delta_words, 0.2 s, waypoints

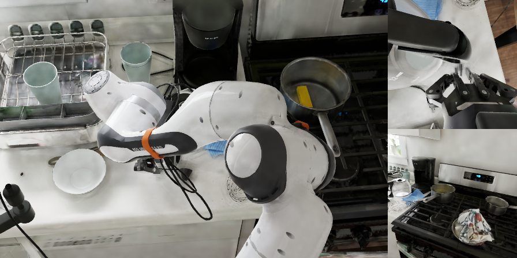R -99 1161 700, 33 94 -5, -17 0 -99, 31. Camera 1183, 0 82 58, 100 0 0

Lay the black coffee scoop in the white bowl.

R down 1 near 2 tipaway 0 close 1
